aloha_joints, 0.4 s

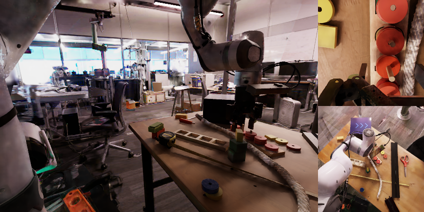R joints -5 38 -1 -93 0 130 -69, 685 -68 37, -2 0 -100, -89 45 1, 66. Camera 69 -308 265, 62 75 -22, 77 -64 -3
[-0.090, 0.661, -0.012, -1.622, -0.004, 2.276, -1.206, 0.81]

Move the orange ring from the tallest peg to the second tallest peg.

[-0.042, 0.702, -0.011, -1.540, -0.001, 2.260, -1.153, 0.68]
